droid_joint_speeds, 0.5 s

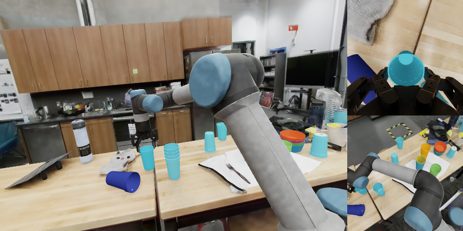R joints -157 -56 70 -104 -90 13, 609 400 131, 0 -1 -100, 17 -98 1, 71. Camera -211 438 495, 94 -23 -24, -26 -96 -10

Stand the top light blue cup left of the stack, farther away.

[0.00, 0.00, 0.04, -0.05, 0.00, 0.00, 0.00]
